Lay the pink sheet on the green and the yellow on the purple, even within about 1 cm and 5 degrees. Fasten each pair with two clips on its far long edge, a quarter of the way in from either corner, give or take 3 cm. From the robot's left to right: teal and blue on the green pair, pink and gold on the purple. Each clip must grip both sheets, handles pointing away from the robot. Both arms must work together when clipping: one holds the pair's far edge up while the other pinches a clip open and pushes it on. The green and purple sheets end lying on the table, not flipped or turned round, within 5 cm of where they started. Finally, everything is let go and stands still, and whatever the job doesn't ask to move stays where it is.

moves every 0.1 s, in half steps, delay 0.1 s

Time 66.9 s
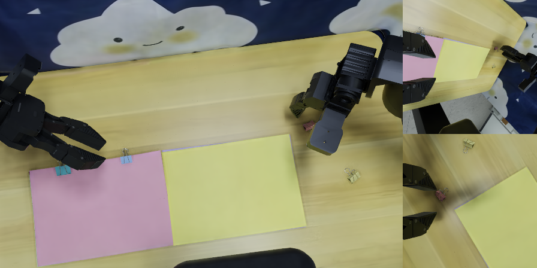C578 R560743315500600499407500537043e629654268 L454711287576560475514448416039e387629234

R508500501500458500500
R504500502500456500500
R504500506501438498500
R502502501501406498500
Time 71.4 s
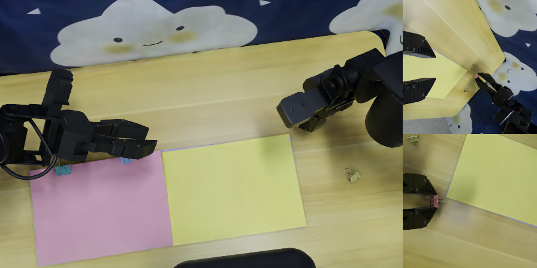C578 R553740313486599493457500590022e630659265 L477716296581558510548444432039e385633231

R454472495494528519490 L568508510497472497500
R455474493496528520490 L568510510495472496500
R454478490495528522490 L568510509495472496500
R458484492497530521490 L567512508497472497500e510530531
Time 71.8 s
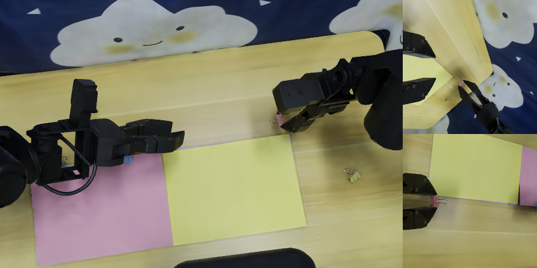C578 R543735311470595492477500597022e630660264 L490718300578557528561442446039e386636234

R459490493497530521490 L569512507497472497500
R458494490497528521490 L569510507495470496500
R462498492500528520490 L567510506495472496500
R479498493499516513490 L545508498495486496500
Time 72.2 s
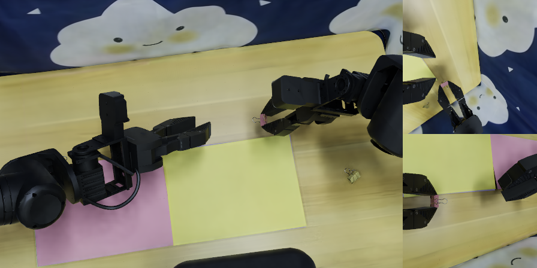C578 R534733310454589500499500600022e631663262 L502720304570556545572441462039e390642243

R482500492500514511490 L538506497495488496500
R475498498501520513490 L535504509499482497500
R475500491499518513490e503520484 L542506499497486497500
R488498497501510507490e501516487 L525506498497494497500
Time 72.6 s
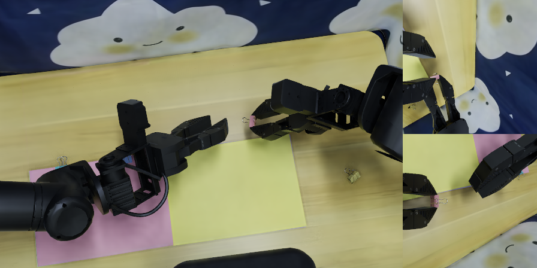C578 R529733309446584506512500599022e632665260 L510722306565556552575439472039e395647251

R485498494501508507490 L516502498499496497500
R482498496502512510490 L510502502
R481500494500512509490 L513500499500496500500
R485500494501510507490 L510500502
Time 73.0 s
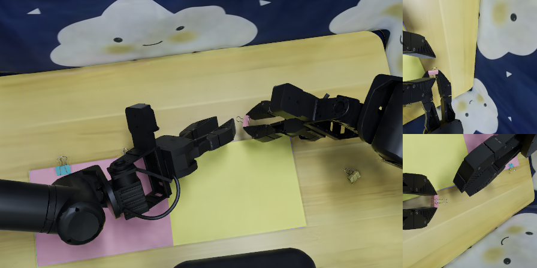C578 R525733309442581512521500598022e632667257 L512723306563556554575439476039e398650254

R488498497502508505490 L512500499499498497500
R487498494499508506490 L507500499
R486498496501508507490 L504500500
R488498497502506505490
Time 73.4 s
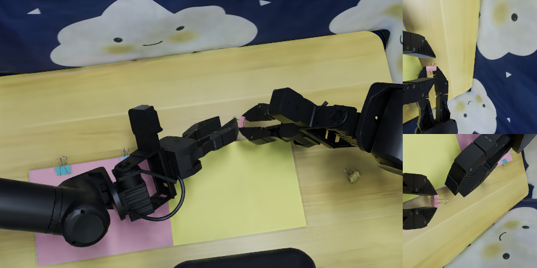C578 R523733308439578517527500596022e632668256 L514723306563556555575438477039e399652255

R495500496
hold
hold
hold
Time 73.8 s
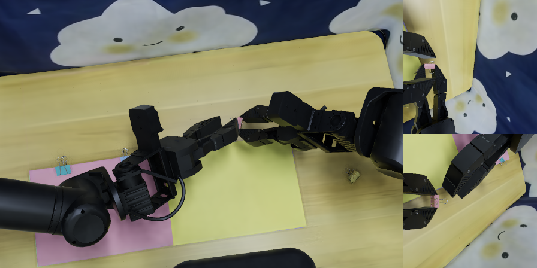C578 R521733308438577518529501596022e633669255 L514722306563555555575438477039e400652256

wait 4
L508506506
L517514512
L523522517
L528526521
L521518516
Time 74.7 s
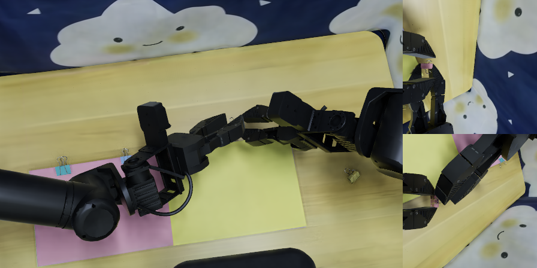C578 R521733308438577518529500596022e633669255 L519727309563556555575438477039e404654259

L512510512
L506506507500500500480
L502502501500500500480
L500500500500500500485
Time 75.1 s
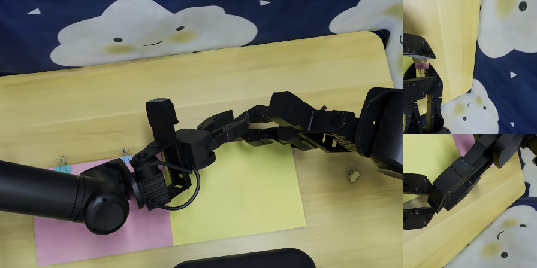C578 R522733308438577518529500596022e633669255 L520728311562556555575438477031e407656262

L501498498500500500493
L501498498500500500493
L503498499500500500493
R500500500500500500515 L503498499500500500504
R500500500500500500515
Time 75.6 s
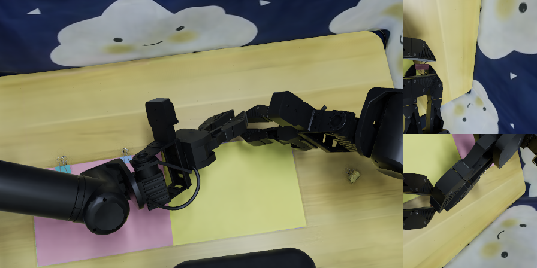C578 R522733308438577518529500596023e633669255 L520728311562556555575438478026e407656262

R500500500500500500511
hold
R503502499 L493494501502500501505
R504502500 L488490503
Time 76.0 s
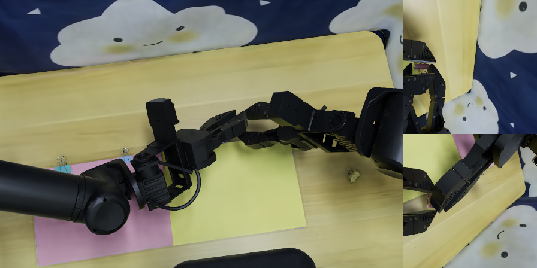C578 R522733308438576518529500596035e633669255 L520728311562556555575438477020e406655261

R507506499 L473480508500502500490
R510508498 L463474505500504500489
R509512495500496500500 L454472499501512503490
R505516493499492502500 L455476489501520503493
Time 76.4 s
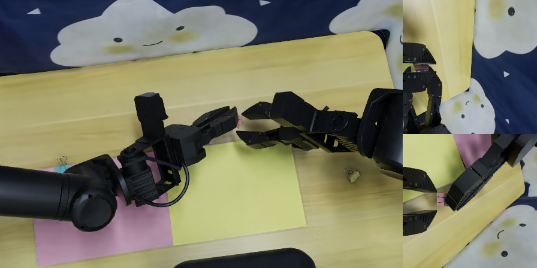C578 R522733308438576518528500596035e633668254 L515723311565555553574438474014e401650257

R499524488499482502500 L448476484505528504493
R495530487498474504500 L448482475505534504493
R490530487498472505500 L446484478506532507490
R490528489500474504500 L453486483504528506490
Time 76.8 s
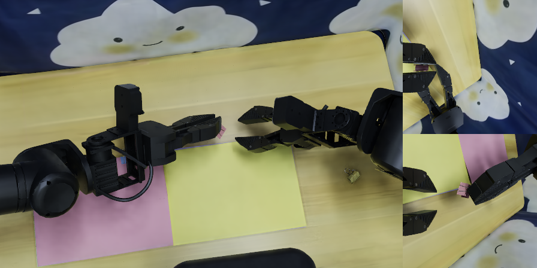C578 R521737305433574508513501599035e634669253 L507719305574556538567440456014e392641247

R492522492501480503500 L465490489503520503490
R493518495499484502500 L470492493503514503490e488492477
R493514497499486502500 L474494489501514503490
R495514498501488503500 L478492495504512502490
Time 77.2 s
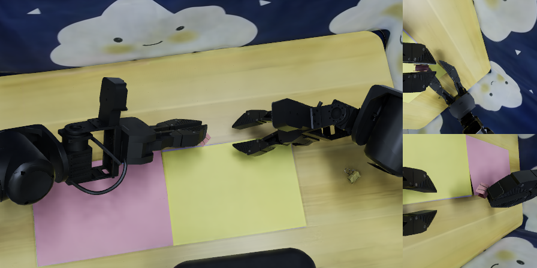C578 R519741303431572498497501600035e632671254 L500717301578557526561442445014e389637241

R496512498501490503500 L482494496504510502490
R497512497499492502500 L483498495501508503490
R498508499 L487500499499506502490
R498508499500494500500 L488498497500506500490
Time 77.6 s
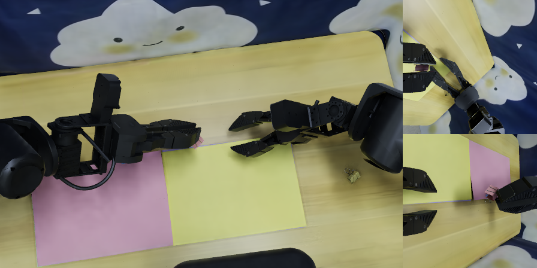C578 R518742302430571493490500600035e631673255 L498715300579557521556444440014e389635239

R498508499500492500500 L485498494502508501490
R496508498499494502500 L485498495501508503490
R499506502 L489500500
R502506501 L495500502
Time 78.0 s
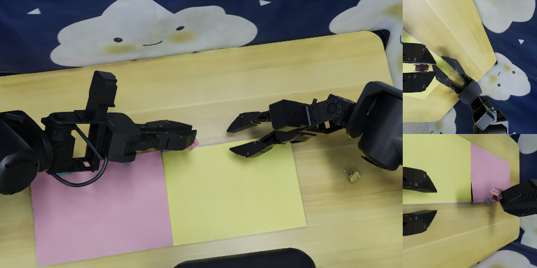C578 R517743301429570490486500599035e630674255 L496715298580557517553444437014e388635239

R502504501
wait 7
R500512500501498498500 L501502498500504500490
R499524497501496498500 L502504496500508500490
R499532497 L504508495502514501490
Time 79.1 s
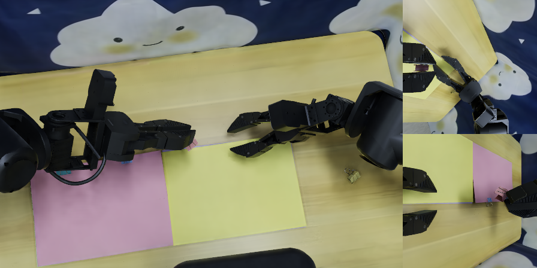C578 R517745302430571489485500599035e629675256 L495715298580557516552444436014e389634239

R499536497498496499500 L507512494504522502490
R500532496 L507512494503526503490
R499522497 L507512494503526503490
R501512498500500500465 L507512494503526503490
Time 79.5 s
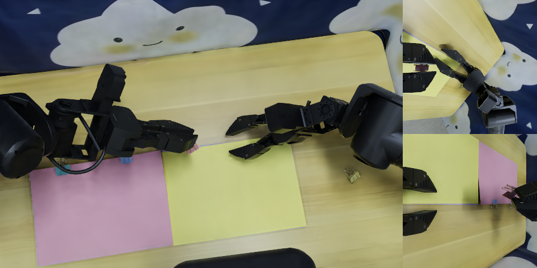C578 R517751301431571488482500598035e627678256 L496717297581558504542446427014e393633245

R501506498500500500465 L507514494501526503490
R499488497500500500475 L507514494502526501490
R500476496500502500492 L507514494504526502490
R501448492502500501492 L507512494504524502490
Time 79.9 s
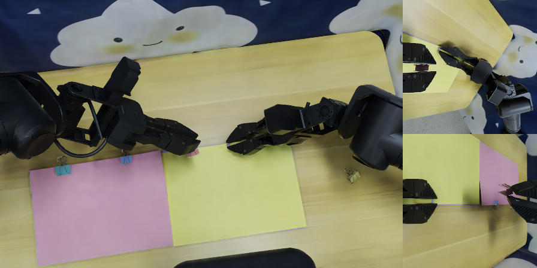C578 R517752300431571487482501598009e628678256 L497720295579560489528448419014e398632252

R502430490502500501492 L508508497504522502490
R500448496 L505506498502514501490
R503454488 L504502500500508500490
R505452478 L503502497500508500490
